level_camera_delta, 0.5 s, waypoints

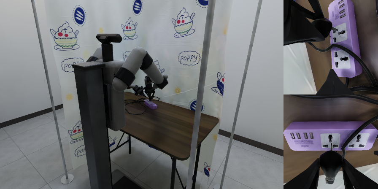R 80 545 1420, 17 98 9, -46 -1 89, 33. L 35 561 1482, 75 59 -29, -66 68 -32, 0. Camera 628, 0 34 94, 100 0 0

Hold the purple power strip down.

R502501499499500499467 L499503500500499500500
